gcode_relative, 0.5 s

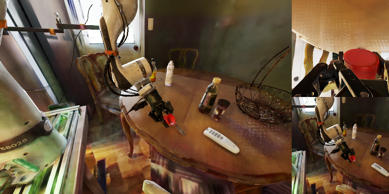R 492 -37 39, 28 -78 -56, 94 34 0, 51. Camera 255 -316 412, 31 78 -55, 93 -37 1

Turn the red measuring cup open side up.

G91 G1 X0.2 Y0.1 Z-0.3 A0.0 B0.0 C0.0 S10.6
